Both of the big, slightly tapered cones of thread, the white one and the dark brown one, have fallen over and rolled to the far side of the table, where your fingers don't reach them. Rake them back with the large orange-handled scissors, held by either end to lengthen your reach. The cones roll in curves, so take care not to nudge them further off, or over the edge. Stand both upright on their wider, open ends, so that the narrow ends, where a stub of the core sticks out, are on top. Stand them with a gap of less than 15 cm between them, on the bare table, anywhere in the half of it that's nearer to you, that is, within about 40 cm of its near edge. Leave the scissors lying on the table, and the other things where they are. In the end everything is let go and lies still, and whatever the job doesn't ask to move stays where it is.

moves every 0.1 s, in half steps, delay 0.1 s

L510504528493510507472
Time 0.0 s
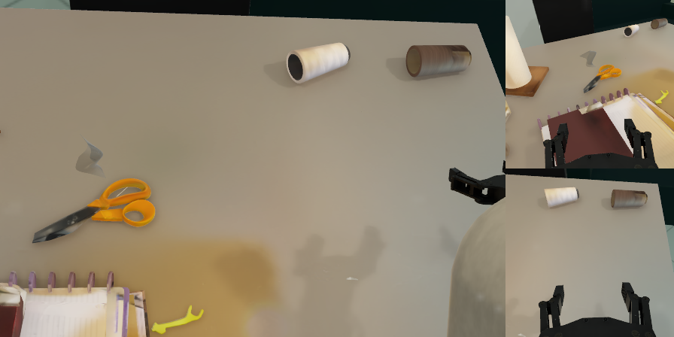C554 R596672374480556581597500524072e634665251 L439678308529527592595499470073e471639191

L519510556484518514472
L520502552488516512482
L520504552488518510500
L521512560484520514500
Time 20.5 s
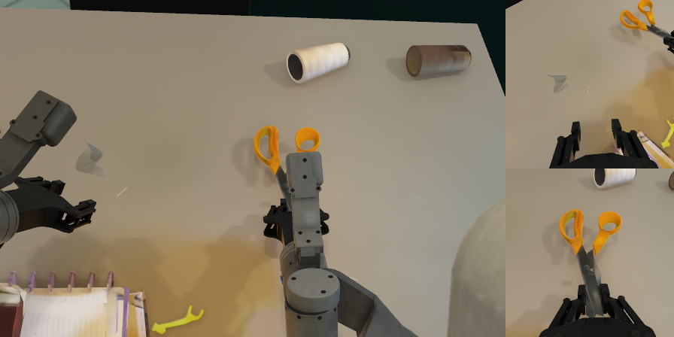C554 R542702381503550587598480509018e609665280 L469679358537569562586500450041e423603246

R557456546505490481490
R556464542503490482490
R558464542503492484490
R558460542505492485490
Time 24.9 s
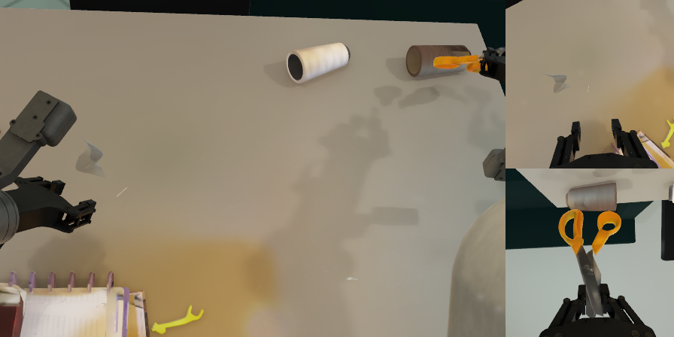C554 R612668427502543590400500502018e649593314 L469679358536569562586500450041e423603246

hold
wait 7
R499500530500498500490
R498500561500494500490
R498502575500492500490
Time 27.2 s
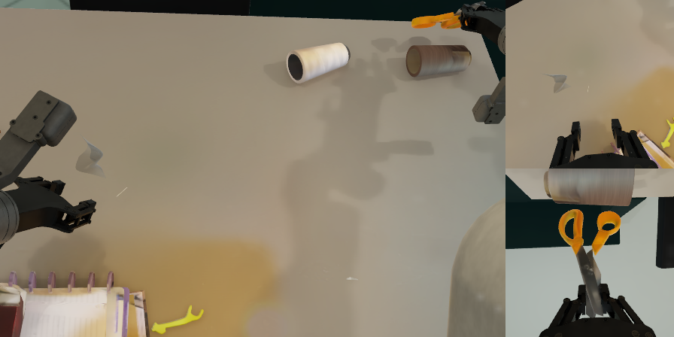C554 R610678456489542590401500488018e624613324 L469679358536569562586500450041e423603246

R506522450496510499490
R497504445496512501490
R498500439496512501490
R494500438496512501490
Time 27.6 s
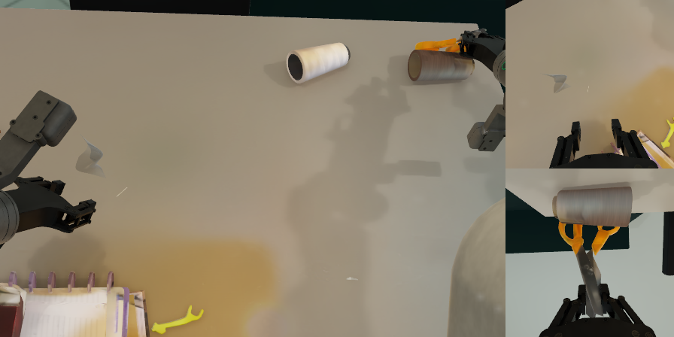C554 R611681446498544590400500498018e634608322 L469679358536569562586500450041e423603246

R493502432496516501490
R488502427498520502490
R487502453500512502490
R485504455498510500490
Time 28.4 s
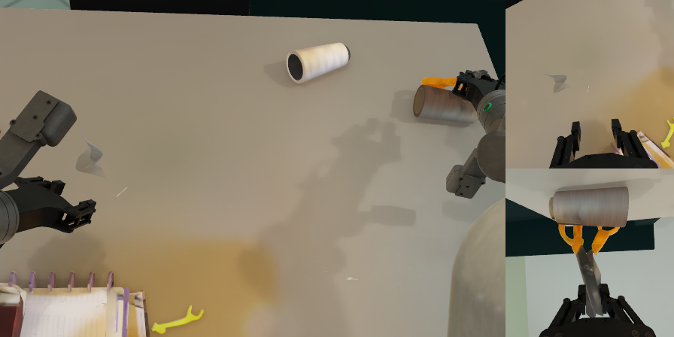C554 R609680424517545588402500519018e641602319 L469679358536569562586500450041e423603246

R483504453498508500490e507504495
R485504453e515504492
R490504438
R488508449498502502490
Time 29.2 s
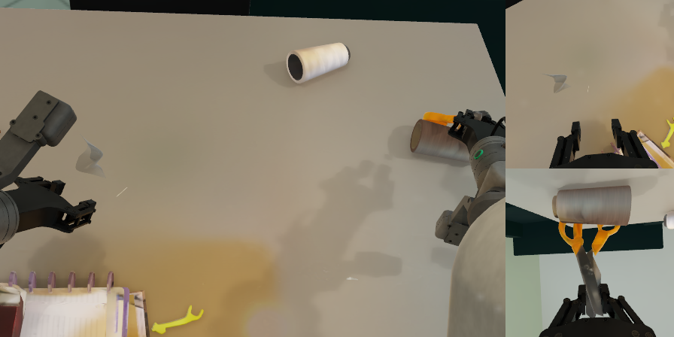C554 R603681403521546586403500523018e645600317 L469679358536569562586500450041e423603246

R495500469
R496502465
R495502467
R502474500500490500490
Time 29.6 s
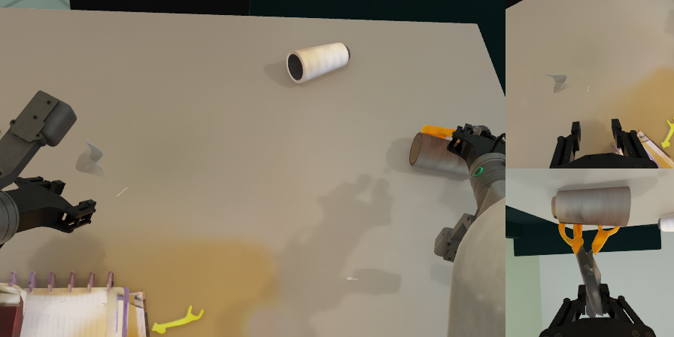C554 R603681397521545587403500524018e647599316 L469679358536569562586500450041e423603246

R507446532500482500490
R496440550502480498490
R469452552504476501490
R474472532502486500490e507500495
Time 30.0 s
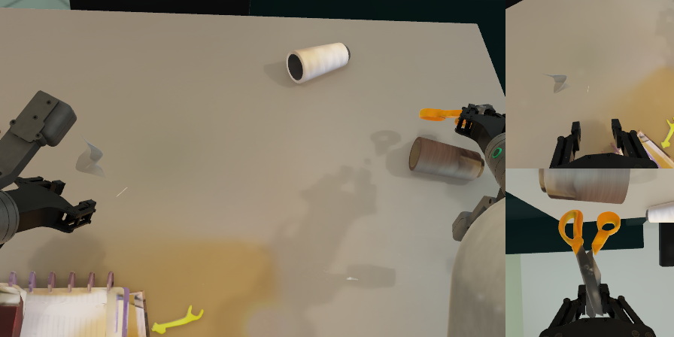C554 R599672404506545589400500507018e651595313 L469679358536569562586500450041e423603246

R471486528502488500490e498508502
R449498530502482500490
R435498536502478500490
R460498522500486500490
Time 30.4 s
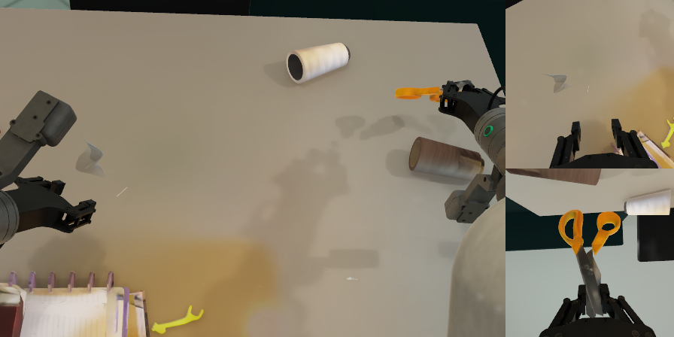C554 R590669410495543590400499495018e649595314 L469679358536569562586500450041e423603246

R462498522500488498490
R445498529500482498490
R436496532502478500490
R460500522500486500490
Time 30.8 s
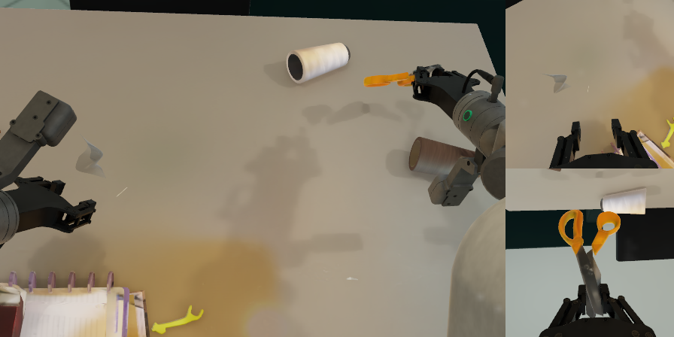C554 R580668416484543589402500482018e645595317 L469679358536569562586500450041e423603246

R469502519500490500490
R465500519500490500490
R467500517500490500490
R473500514500492500490
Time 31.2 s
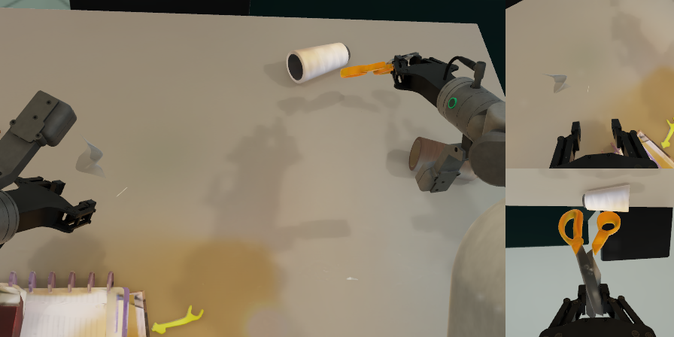C554 R573668419477542588403500475018e642596319 L469679358536569562586500450041e423603246

R480502511500494500490
R483502507
R485502508500496500490
R485502508500494500490
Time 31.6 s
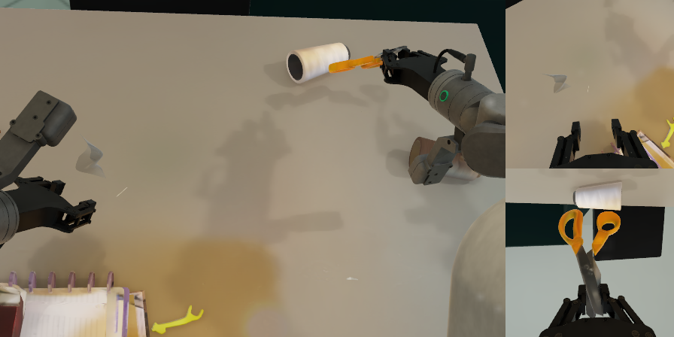C554 R570667421474542587404500471018e640596320 L469679358536569562586500450041e423603246

R487502506
R485502506500496500490
R487502504
R496502501
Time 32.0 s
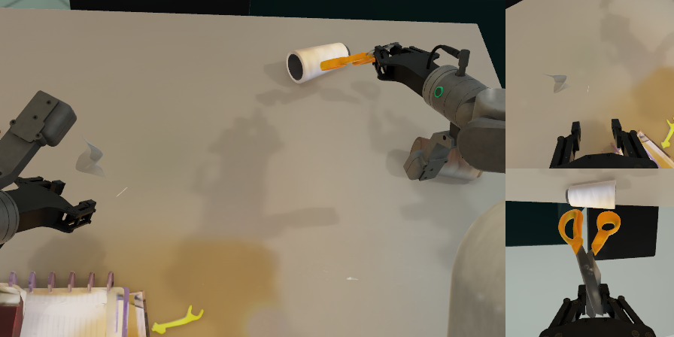C554 R568667422471542586405500469018e639597320 L469679358536569562586500450041e423603246

R498504500
R498504500
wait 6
R487500528
R477500555
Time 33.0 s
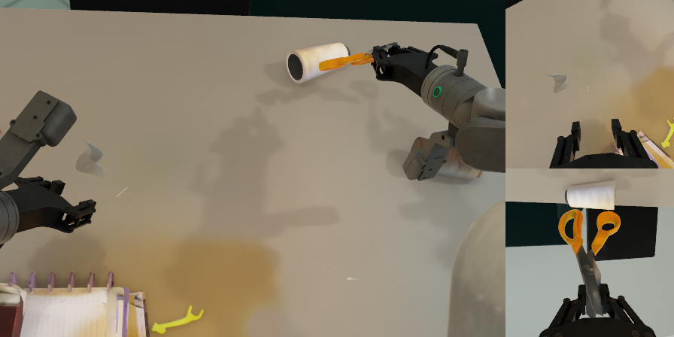C554 R567668424471542586405500468018e636598321 L469679358536569562586500450041e423603246

R473498569
R485502544
R485502544
R481504558
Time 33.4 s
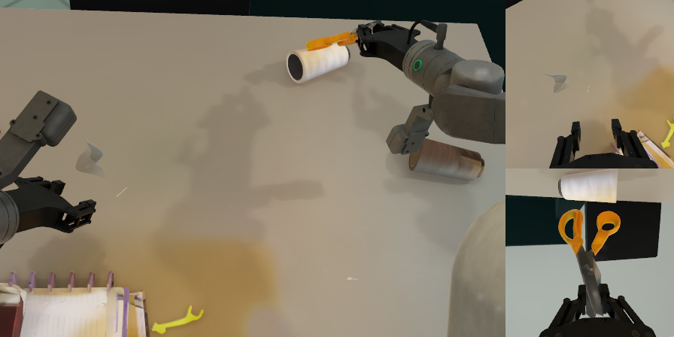C554 R562668435471542586405500468018e627601325 L469679358536569562586500450041e423603246

R475500569
R487500544
R485508542
R481516556
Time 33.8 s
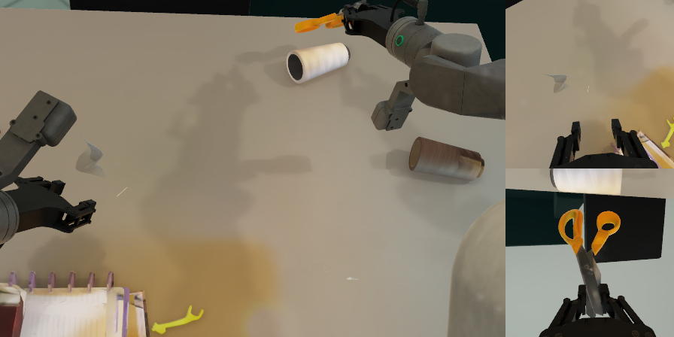C554 R558668446471542586405500468018e615606326 L469679358536569562586500450041e423603246

R480514545
R496532522
R505552509
R506558489498504500490
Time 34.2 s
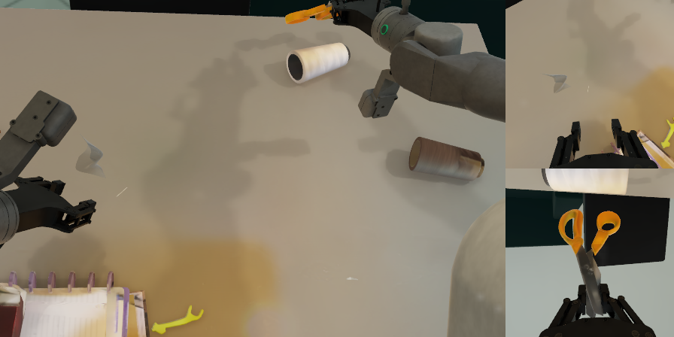C554 R555674452471542586405500468018e605613326 L469679358536569562586500450041e423603246

R510550475498506498490
R515528460496512499490
R519514448496516499490
R511498445498516502490
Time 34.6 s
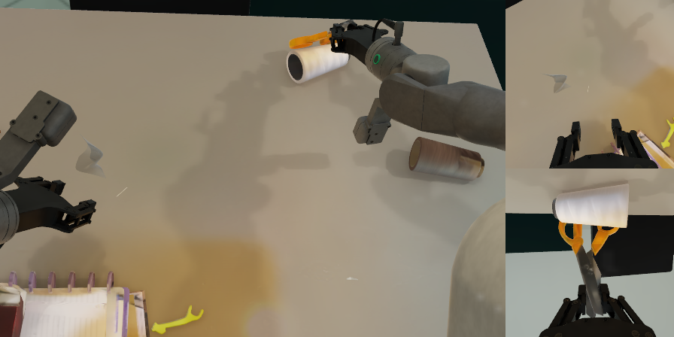C554 R558681444479544588403501477018e608614326 L469679358536569562586500450041e423603246

R511498443496518499490
R508500438496522499490
R506496436498524502490e525496498
R501498429498526502490e514502498
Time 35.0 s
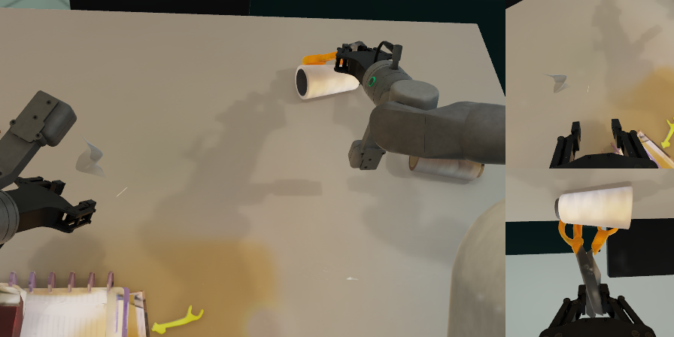C554 R561681433494545589400501493018e615611326 L469679358536569562586500450041e423603246

R500502425500530502490
R494504450500516502490
R488506449498512502490
R498500439498522500490
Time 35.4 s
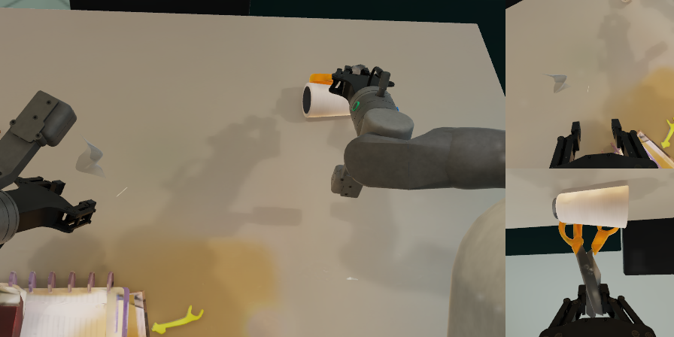C554 R562681421509545589400500510018e615611326 L469679358536569562586500450041e423603246

R490502452498512500490
R486502451500506502490
R500500439500512500490
R495502455500506500490
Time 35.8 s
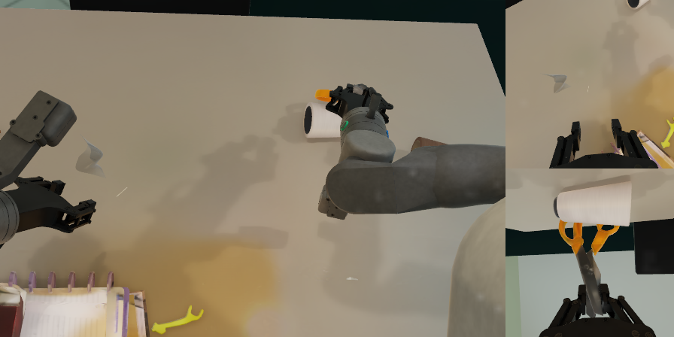C554 R561681410518545587402500520018e614610326 L469679358536569562586500450041e423603246

R493500454
R500498437e499472504
R499502453e493468505
R497496457
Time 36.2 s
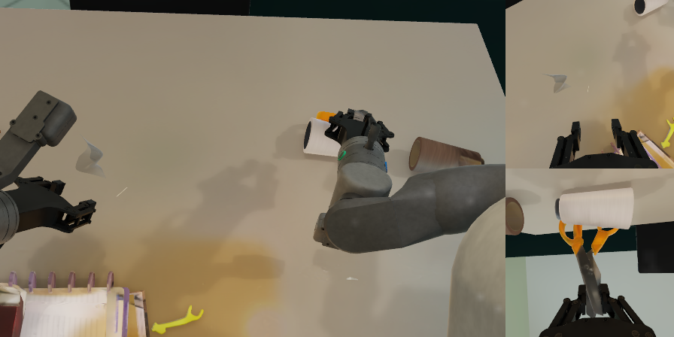C554 R560682400517546587402500520018e613608327 L469679358536569562586500450041e423603246

R499496441
R497500441
R499500457e463446506
R499494469e461448504
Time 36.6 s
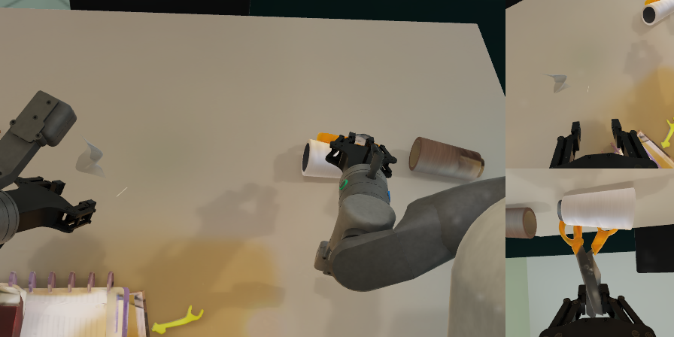C554 R560682389518546587402499521018e611602327 L469679358536569562586500450041e423603246

R498492473
R503472496501492504490
R505450519500486512490
R515436535501484516490
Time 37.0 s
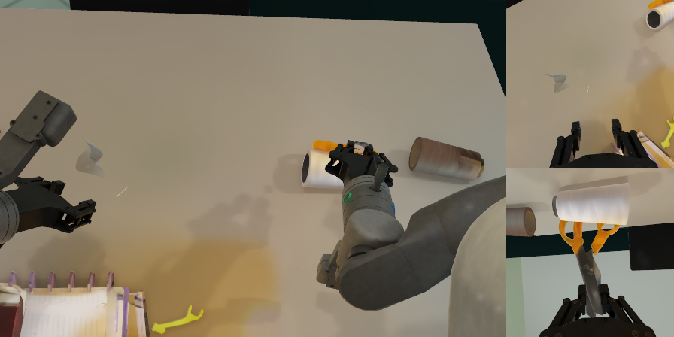C554 R559677388510546588401495514018e612595327 L469679358536569562586500450041e423603246

R513436532503484519490e573450486
R511462518504514551490e563498488
R509484506503542584490
R505508495496548597490
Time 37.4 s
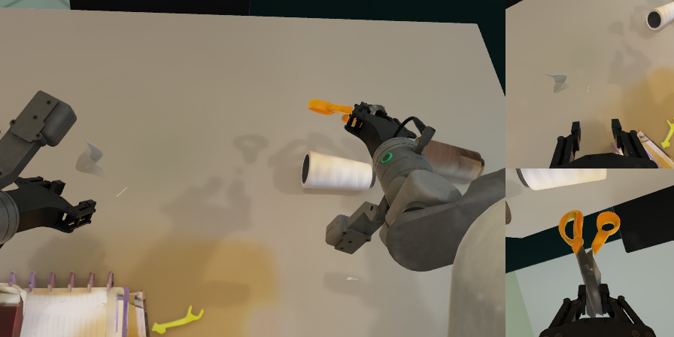C554 R560668393500544590411460520018e625596324 L469679358536569562586500450041e423603246

R505510495496548597490
R507510495496550599490
R505514493496550599490e536748390
R520524491493558606490e485772342
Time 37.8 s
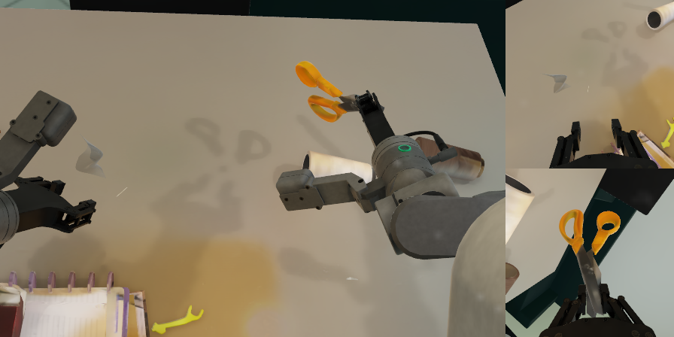C554 R557665393497542591462416538018e631625314 L469679358536569562586500450041e423603246

R528528492492562614490e430746318
R530530493491566620490e380706304
R536536492489566620490e336654301
R526536488488540571490e389578375
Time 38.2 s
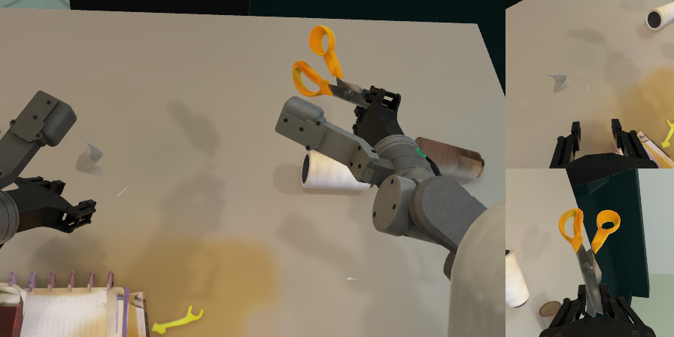C554 R559665394499542591545419538018e621659289 L469679358536569562586500450041e423603246

R514528488490514523490
R502504498
hold
hold
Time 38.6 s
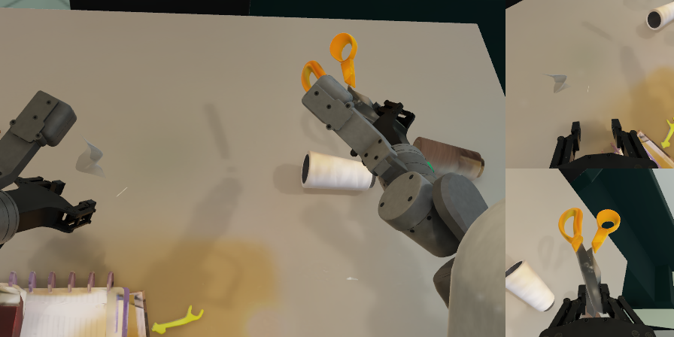C554 R561669392501546589555426538018e608667277 L469679358536569562586500450041e423603246

hold
R474516496498500514490
R448534494494500527490
R459534491491502521490
R465534492491502519490
R452538494492502527490
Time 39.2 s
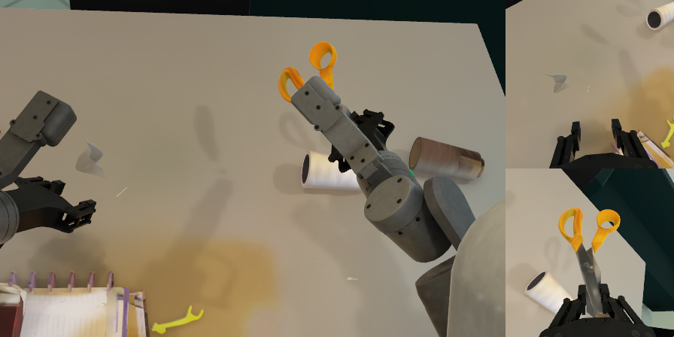C554 R552674392494549587566436540018e600668272 L469679358536569562586500450041e423603246

R461534492493502521490
R463534492491502521490e479498491
R451540492490502527490e485498495
R464528496493500519490
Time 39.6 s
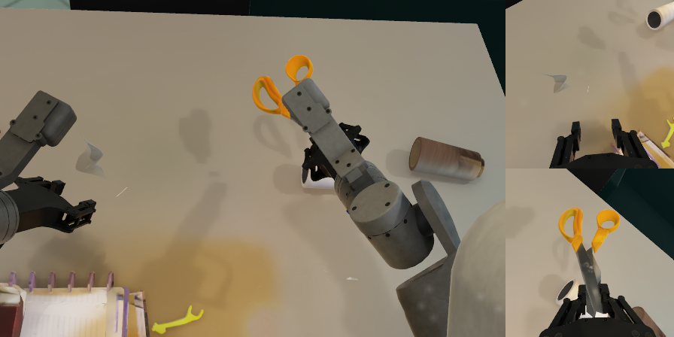C554 R543682390485552584577452543018e594667269 L469679358536569562586500450041e423603246

R462528496495500519490
R450538494492502527490
R461532492493502519490
R462528494493500519490
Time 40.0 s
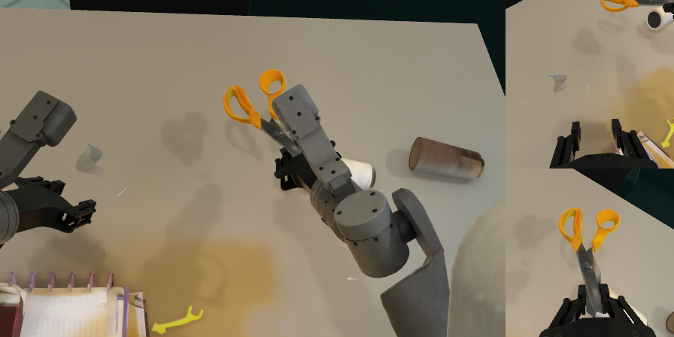C554 R535688389478554582583466544018e592667268 L469679358536569562586500450041e423603246

R446534495492500527490e506498513
R462528496495500517490
R470532497495500515490
R462546496492502525490
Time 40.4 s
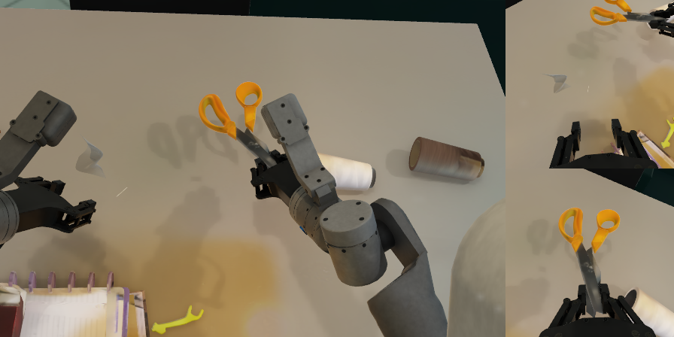C554 R526693388470553579587482545018e592667269 L469679358536569562586500450041e423603246

R472540496493502517490
R492540499496500510490
R494540501496500512490e528502517
R500548498494500509490e533502522
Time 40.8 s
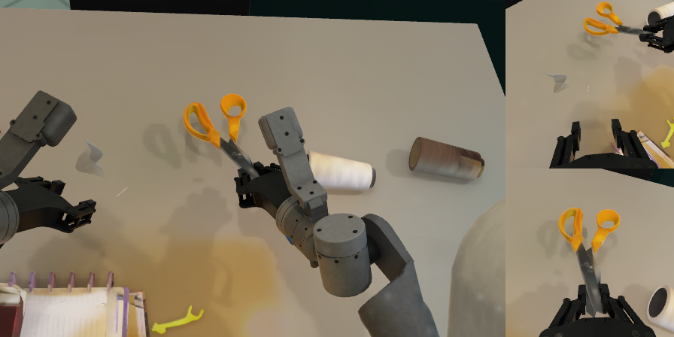C554 R521702387464552577589497545018e593667270 L469679358536569562586500450041e423603246

R506536503499500504490
R500526502499500506490
R500522500e521498518
R502518500e527498523
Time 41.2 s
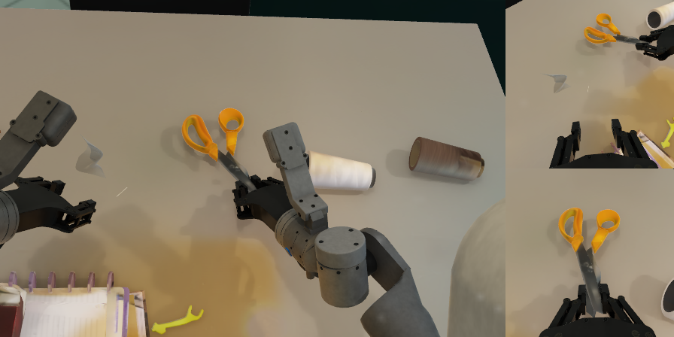C554 R521708386462552576590501544018e597667272 L469679358536569562586500450041e423603246

R503514505
R501514504
R502514502
R500512500e521496522
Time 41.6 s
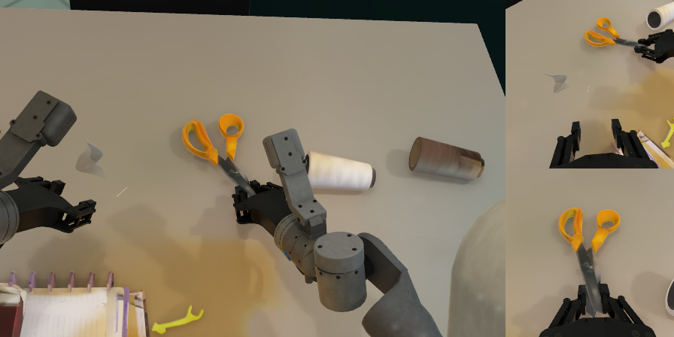C554 R522711387462552577590500545018e600667275 L469679358536569562586500450041e423603246

R500512500e526494525
R503506505502498498525
R502502502500500500525
R502500502500500500521
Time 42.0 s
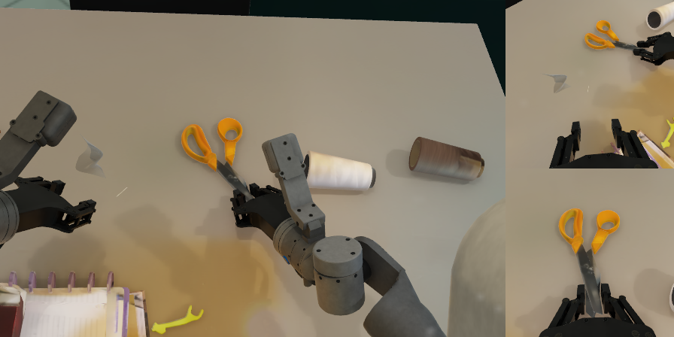C554 R522712387461551577589500545037e602666277 L469679358536569562586500450041e423603246

R502502500500500500505
hold
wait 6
R500474498492510509500
R503448494485520518500
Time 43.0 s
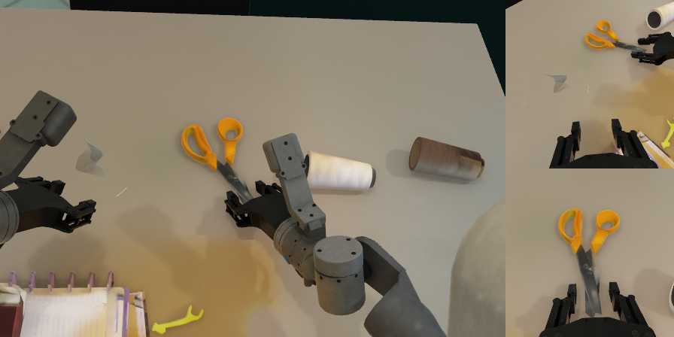C554 R523712387463553576591502542041e601666277 L469679358536569562586500450041e423603246

R503434494482524525530
R511446496482524525530e491502490
R524460500482526523520e502500498
R534466505485524520505
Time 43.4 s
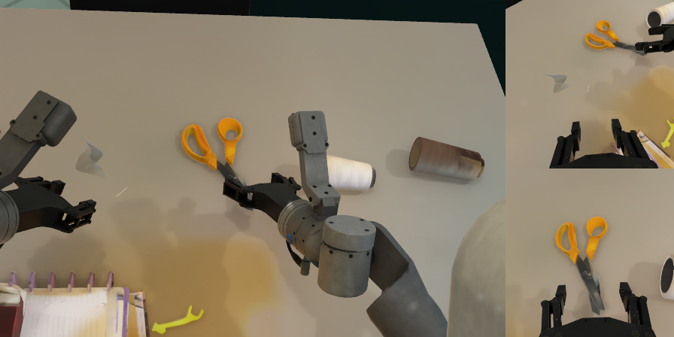C554 R525701386467557575594523524071e598667273 L469679358536569562586500450041e423603246

R538468506484524522500
R534470503482526525500
R534472503482526525500e496500497
R534472503482524523500e505500507
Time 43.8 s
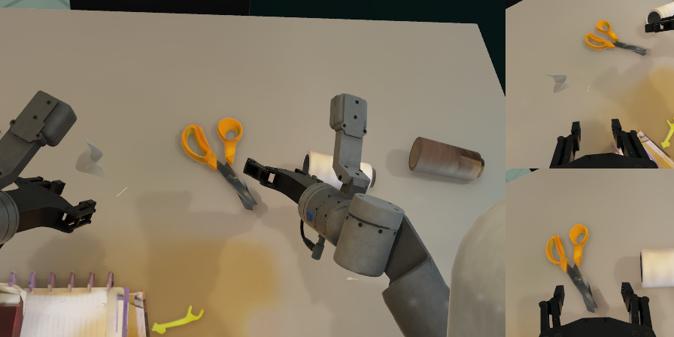C554 R532696386470562572591542502072e595667271 L469679358536569562586500450041e423603246

R541474507485524520500
R537474508484526524500
R532482503482524523500e491498503
R534484502480524523500e502498511
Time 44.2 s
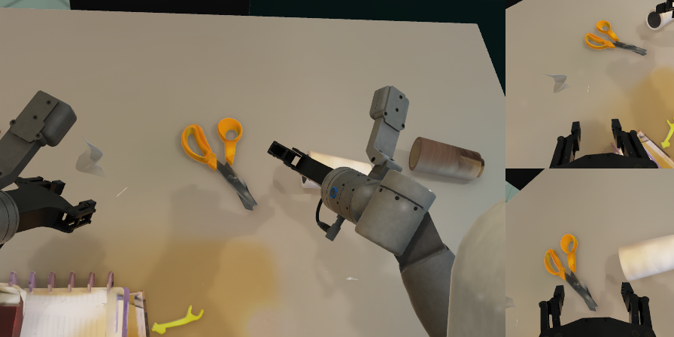C554 R539692387472567569582554481072e594667272 L469679358536569562586500450041e423603246

R539486506482524521500
R535488508484526522500
R532494505482526523500
R530496503482524523500e506498511
